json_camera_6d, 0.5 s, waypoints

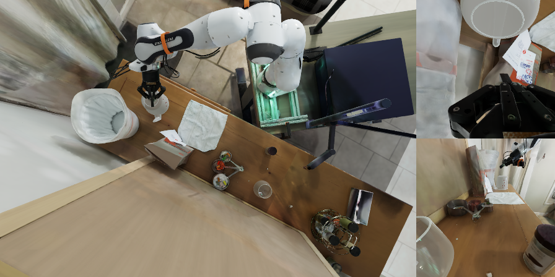R -258 -161 1177, -4 86 51, 99 -3 13, 1. Camera 1368, 0 -4 -100
{"arm": {"position": [-0.258, -0.161, 1.177], "rotation": [-0.123, -0.513, 0.849, 0.991, -0.027, 0.127], "gripper": 0.001}}

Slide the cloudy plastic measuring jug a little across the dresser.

{"arm": {"position": [-0.258, -0.139, 1.178], "rotation": [-0.116, -0.726, 0.677, 0.992, -0.045, 0.122], "gripper": 0.053}}
